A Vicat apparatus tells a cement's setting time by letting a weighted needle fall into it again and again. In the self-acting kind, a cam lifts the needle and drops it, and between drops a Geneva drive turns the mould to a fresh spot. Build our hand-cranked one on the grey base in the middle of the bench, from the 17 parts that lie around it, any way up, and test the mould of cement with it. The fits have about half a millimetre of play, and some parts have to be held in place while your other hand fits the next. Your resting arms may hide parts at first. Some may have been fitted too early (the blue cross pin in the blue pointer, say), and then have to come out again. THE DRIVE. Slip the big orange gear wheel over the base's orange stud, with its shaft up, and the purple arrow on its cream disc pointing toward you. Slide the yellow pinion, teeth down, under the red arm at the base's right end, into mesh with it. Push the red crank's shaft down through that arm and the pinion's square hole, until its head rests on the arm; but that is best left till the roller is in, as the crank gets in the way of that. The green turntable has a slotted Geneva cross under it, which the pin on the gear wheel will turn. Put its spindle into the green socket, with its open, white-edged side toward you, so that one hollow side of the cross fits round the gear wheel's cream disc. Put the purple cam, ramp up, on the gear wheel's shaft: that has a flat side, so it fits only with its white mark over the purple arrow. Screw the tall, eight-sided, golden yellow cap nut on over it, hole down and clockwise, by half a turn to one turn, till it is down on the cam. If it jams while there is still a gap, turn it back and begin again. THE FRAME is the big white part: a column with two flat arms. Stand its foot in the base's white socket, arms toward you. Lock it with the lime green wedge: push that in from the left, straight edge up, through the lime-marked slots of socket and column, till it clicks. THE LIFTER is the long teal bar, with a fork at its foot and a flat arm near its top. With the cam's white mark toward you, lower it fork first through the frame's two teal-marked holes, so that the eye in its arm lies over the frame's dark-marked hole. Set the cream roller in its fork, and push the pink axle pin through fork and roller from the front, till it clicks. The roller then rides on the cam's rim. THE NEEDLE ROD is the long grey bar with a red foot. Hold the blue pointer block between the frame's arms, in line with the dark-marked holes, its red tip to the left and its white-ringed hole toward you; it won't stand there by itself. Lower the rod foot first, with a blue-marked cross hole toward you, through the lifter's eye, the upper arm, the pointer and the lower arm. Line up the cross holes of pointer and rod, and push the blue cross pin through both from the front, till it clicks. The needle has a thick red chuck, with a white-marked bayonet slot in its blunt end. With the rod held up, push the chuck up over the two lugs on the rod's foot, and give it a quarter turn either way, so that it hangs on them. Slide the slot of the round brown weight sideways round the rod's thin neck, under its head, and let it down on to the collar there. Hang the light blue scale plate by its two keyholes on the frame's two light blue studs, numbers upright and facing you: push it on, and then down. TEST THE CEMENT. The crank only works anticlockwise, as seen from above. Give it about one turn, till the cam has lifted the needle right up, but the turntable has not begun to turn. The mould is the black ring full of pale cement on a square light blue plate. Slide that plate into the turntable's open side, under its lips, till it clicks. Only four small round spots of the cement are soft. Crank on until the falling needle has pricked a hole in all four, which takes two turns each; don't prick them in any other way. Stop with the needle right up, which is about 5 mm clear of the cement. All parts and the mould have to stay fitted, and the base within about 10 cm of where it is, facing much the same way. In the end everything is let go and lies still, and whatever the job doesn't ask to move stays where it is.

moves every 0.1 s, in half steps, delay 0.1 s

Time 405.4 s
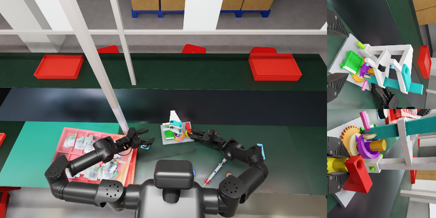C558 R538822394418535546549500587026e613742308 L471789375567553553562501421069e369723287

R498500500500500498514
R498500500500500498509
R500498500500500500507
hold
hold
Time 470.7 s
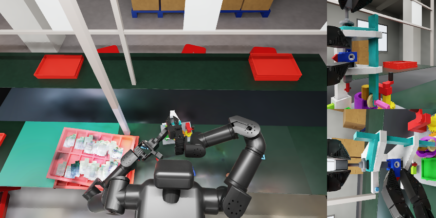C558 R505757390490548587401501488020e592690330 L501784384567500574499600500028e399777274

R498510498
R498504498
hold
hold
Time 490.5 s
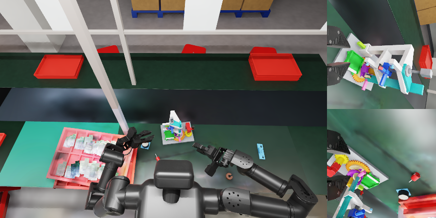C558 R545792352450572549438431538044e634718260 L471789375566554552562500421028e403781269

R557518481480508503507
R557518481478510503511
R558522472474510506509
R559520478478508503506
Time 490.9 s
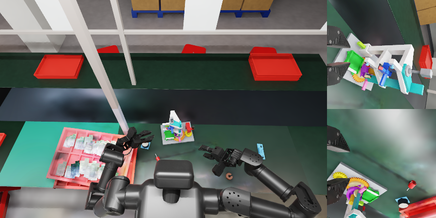C558 R556797346450578538442437553055e633718254 L471789375566554552562500421028e403781269

R559520476478508503500
R561522474476510503500
R557522477478510503500
R555522475478508505500
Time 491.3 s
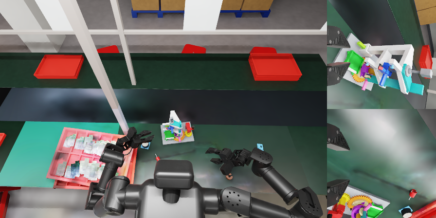C558 R567801340450582527448446566058e633718251 L471789375566554552562500421028e403781269

R558524472474508506500
R555522477476508503500
R555520477478508503500
R558522472474508504500
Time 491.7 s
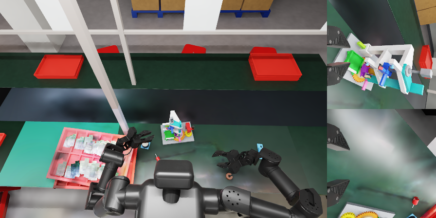C558 R578805333447584515453457577058e633717252 L471789375566554552562500421028e403781269

R555524475476508503500
R552524473478508503500
R558526469474508506500
R552524473476508505500
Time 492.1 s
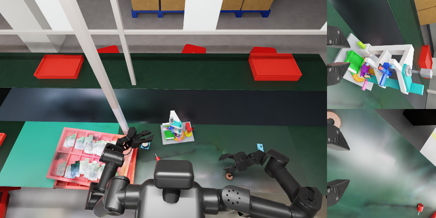C558 R588809328446584505458468585058e634717255 L471789375566554552562500421028e403781269

R552524473476508503500
R554524471474508504500
R550524473478508503500
R531516484488504501500
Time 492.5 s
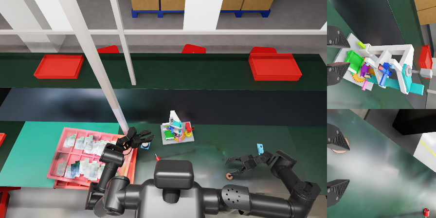C558 R600814321442581492465484592058e634717262 L471789375566554552562500421028e403781269

R525512486488502501500
R523510489488504503500
R525512488488504501500
R521510489490502501500
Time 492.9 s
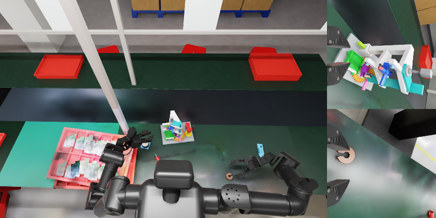C558 R605816318440579486468492594058e634718266 L471789375566554552562500421028e403781269

R516508493494502502500
R514508491494502500500
R514506491494502500500
R512504495494502500500
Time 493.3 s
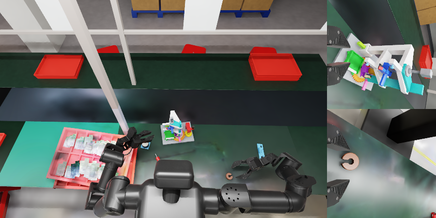C558 R608818316439578483469497595058e634719269 L471789375566554552562500421028e403781269

R514506495494502500500
R508506498
R504504498
hold
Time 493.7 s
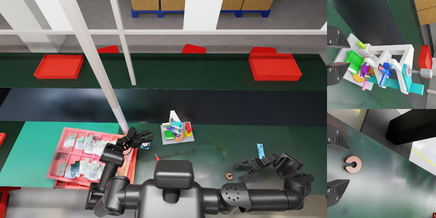C558 R610819315439577482470499596058e634720271 L471789375566554552562500421028e403781269

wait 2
R494504500
R488508499
R473518492
R465524488498500500500
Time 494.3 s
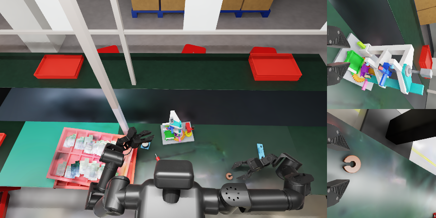C558 R609820315439577482470499596058e634720271 L471789375566554552562500421028e403781269

R465526486
R469526488
R475524489
R479522491
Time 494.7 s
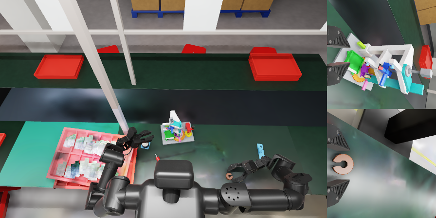C558 R602825313439577482471500596058e634720271 L471789375566554552562500421028e403781269

R488514495
R496504496
R500500500500498500460
R500500500500498500460
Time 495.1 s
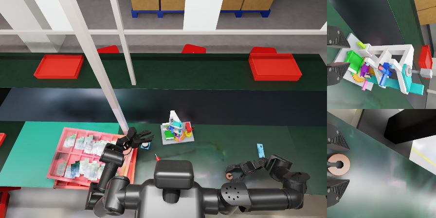C558 R600828312439577481470500596058e634721272 L471789375566554552562500421028e403781269

R500502500500500500460
R500502500500500500460
R500500500500500500460
R500500500498500500460
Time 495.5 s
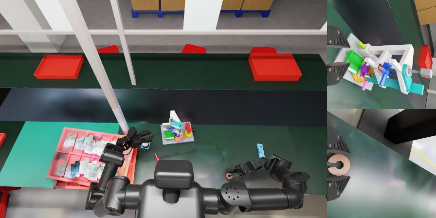C558 R600827312439577481470500595043e634721272 L471789375566554552562500421028e403781269

R500496500
R500490500
R500474500
R500460506
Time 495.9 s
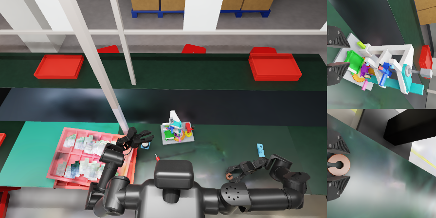C558 R600826311439577479470502595043e634720271 L471789375566554552562500421028e403781269

R498448508
R496442508
R497462510
R499484510
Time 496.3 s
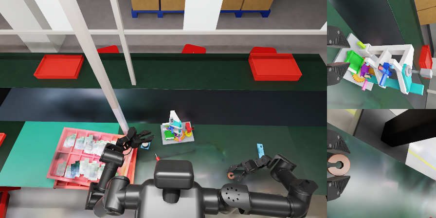C558 R600818311439577479470502595043e634718264 L471789375566554552562500421028e403781269

R498494504
R500496504
R500496504
R500496504
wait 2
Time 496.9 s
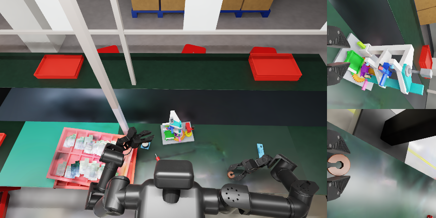C558 R600817312439577480470501595043e634718262 L471789375566554552562500421028e403781269

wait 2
R497494484
R496490470502502500490
R497484450
R494478438500504500490
R494478434
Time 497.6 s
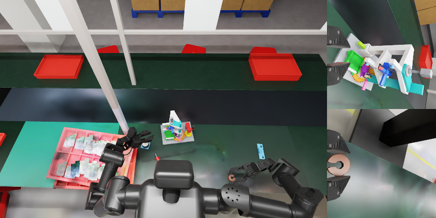C558 R600814306439577481470500596043e634716256 L471789375566554552562500421028e403781269

R492478432500504500490
R492478432500506500490
R494478428
R495486452
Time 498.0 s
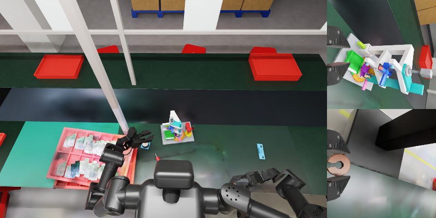C558 R598809291438577483474500596043e630712239 L471789375566554552562500421028e403781269

R493484454500504500490
R489476443500504500490
R490472430498506500490
R491482456
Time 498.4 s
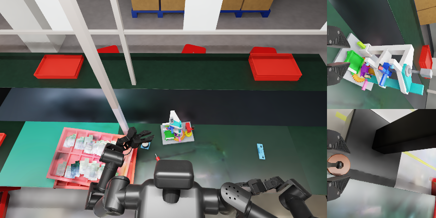C558 R596805280438577485476500597043e624708228 L471789375566554552562500421028e403781269

R472464462500512500490
R447438457500518500490
R433430490500524500490
R426432534500524502490
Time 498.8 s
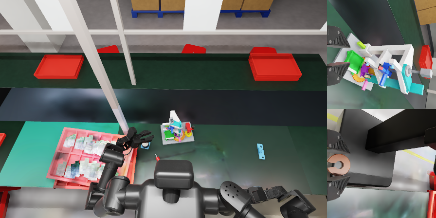C558 R589796273436577491486500599043e615700217 L471789375566554552562500421028e403781269

R435448548500518502490
R451464547500514500490
R457468549500512500490
R472480530500508500490
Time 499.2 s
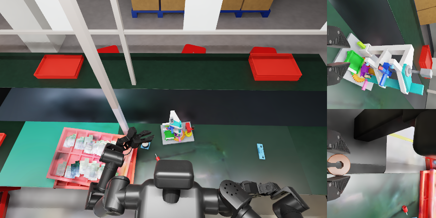C558 R577786283435576500500500600043e609692212 L471789375566554552562500421028e403781269

R472482532500506500490
R465478546500512500490
R457472553502510500490
R472482532
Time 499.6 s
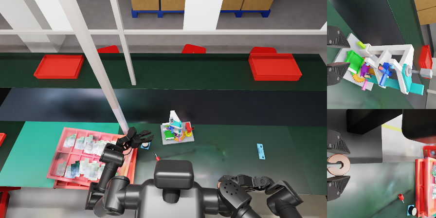C558 R570781292435576506508500600043e609690213 L471789375566554552562500421028e403781269

R472482534500506500490
R465478546500512500490
R457474551502510500490
R472482534
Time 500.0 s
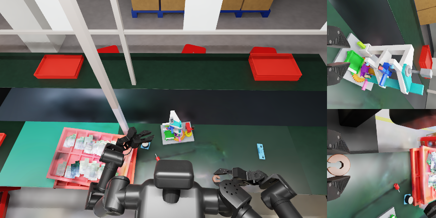C558 R565777299435576510514499599043e610689214 L471789375566554552562500421028e403781269

R472482534500506500490
R467476548500512500490e522490529
R457472553502508500490e528492538
R472484532
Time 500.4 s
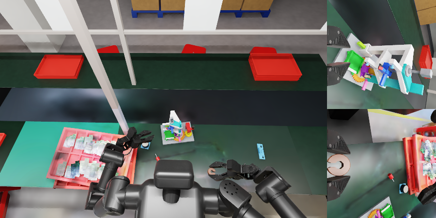C558 R557772310436575516523499597043e614689219 L471789375566554552562500421028e403781269

R472484532500504500490
R467478546500512500490
R459474553502510498490
R472482534
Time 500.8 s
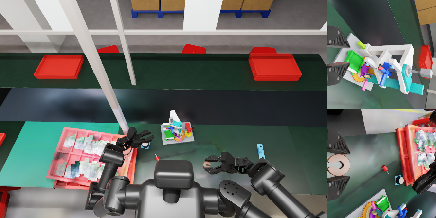C558 R551768318437575520530500595043e620690227 L471789375566554552562500421028e403781269

R472482534502504500490
R467478548500510500490
R459472553502510500490
R472480536e523506557
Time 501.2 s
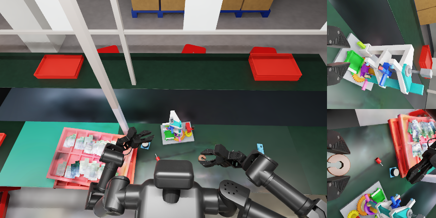C558 R544764327438575524536500593043e627693239 L471789375566554552562500421028e403781269

R474482536502504500490
R467478548500510500490
R457470555502510500490
R470478536
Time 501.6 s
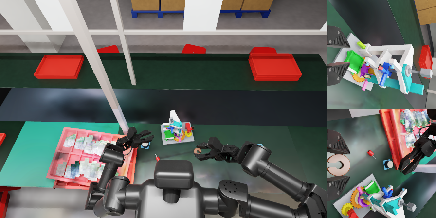C558 R538759336440575529543500590043e632697255 L471789375566554552562500421028e403781269

R470478536502504502490
R467478550500510500490
R453470557502510502490
R462474536502504504490
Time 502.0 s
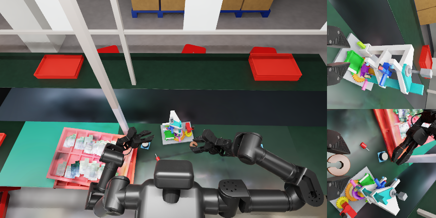C558 R532755345443575533549499587043e633708276 L471789375566554552562500421028e403781269

R466474534500504504490
R467474550500512500490
R453470555500510502490
R468480534e473498554
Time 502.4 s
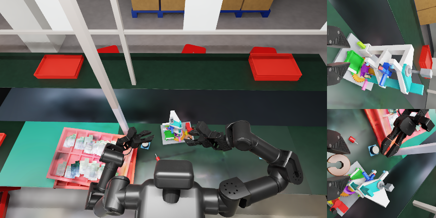C558 R525750354445574538555499583043e627718296 L471789375566554552562500421028e403781269

R472482534500506500490e475490546
R467476548502512500490
R455472555500512502490
R472484536500506500490
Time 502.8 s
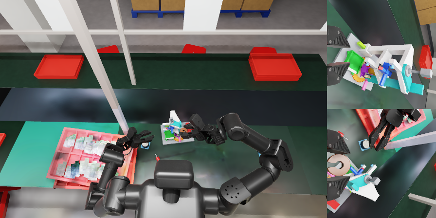C558 R520746362446574541560499580043e622717307 L471789375566554552562500421028e403781269

R472484536500506500490
R467480548500512500490
R457476555500512500490
R472486536500506500490
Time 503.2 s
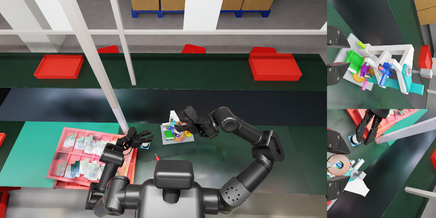C558 R512741372450573545566499575043e613715317 L471789375566554552562500421028e403781269

R472488536500508500490e471480526
R467486550500512500490e462476532
R457484557500512500490
R472490538500508500490
